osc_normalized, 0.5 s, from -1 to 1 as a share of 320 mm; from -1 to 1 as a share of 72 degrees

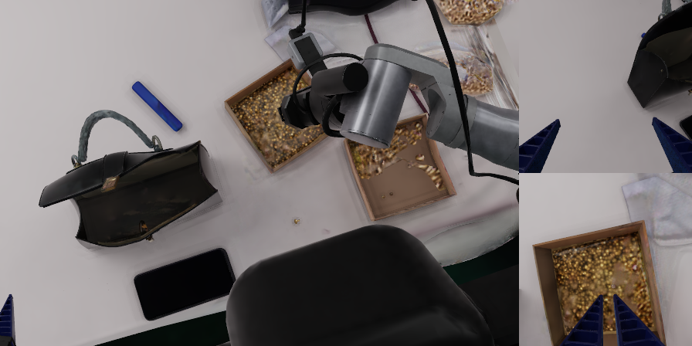R 391 -132 60, 35 25 -90, 15 -97 -21, 14. L 240 408 198, 74 -33 -59, -40 -92 2, 103. Camera 140 18 1096, 15 -5 -99, -32 -95 0

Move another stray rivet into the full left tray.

[-0.005, -0.001, 0.028, -0.001, 0.001, 0.003, 0.74, 0.000, 0.000, 0.000, 0.000, 0.000, 0.000, -1.00]
